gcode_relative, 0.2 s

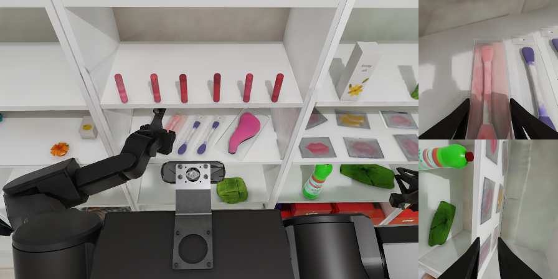R 283 -556 60, 91 19 -38, 37 8 92, 21. L 464 103 18, 75 -29 -60, -36 -93 0, 49. Camera -144 -15 715, 65 -2 -76, -2 -100 1

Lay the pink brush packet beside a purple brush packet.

T1 G91 G1 X0.0 Y0.0 Z0.0 A0.0 B0.0 C0.0 S21.8
T2 G91 G1 X-0.6 Y0.1 Z-0.8 A0.0 B0.0 C0.0 S39.1
